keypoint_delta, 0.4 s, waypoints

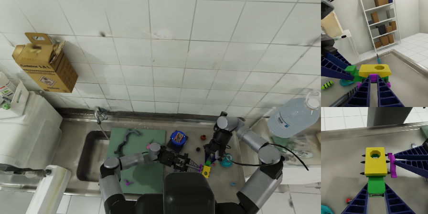R 266 1070 209, -31 70 -65, -94 -16 29, 26. L 209 1066 174, 94 -1 -33, -31 25 -92, 13. Camera 1170, -1 88 48, 100 1 0

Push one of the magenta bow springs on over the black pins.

R500500500476496507525504492 L506499498505498511497505486
